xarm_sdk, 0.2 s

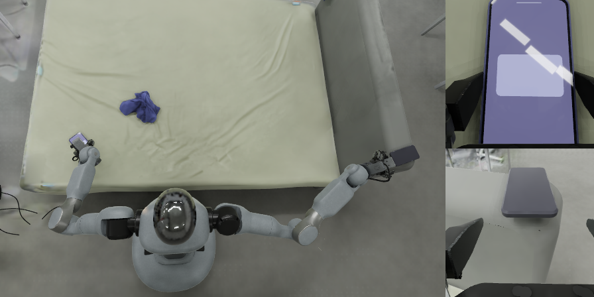R 248 -1075 539, 27 -91 -30, -96 -28 0, 98. L 473 553 6, 43 39 -82, 68 -74 0, 83. Camera -7 1 1723, 26 -17 -95, -4 -98 17
right.set_servo_cartesian([247.9, -1074.9, 538.6, -179.3, -72.7, -74.2])
right.set_gripper_position(846)
left.set_servo_cartesian([473.3, 553.5, 6.3, 179.9, -35.3, 42.7])
left.set_gripper_position(717)

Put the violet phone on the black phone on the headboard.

right.set_servo_cartesian([248.0, -1072.9, 540.6, -178.8, -72.7, -74.6])
left.set_servo_cartesian([470.5, 551.5, 2.3, 180.0, -34.7, 42.6])
left.set_gripper_position(523)
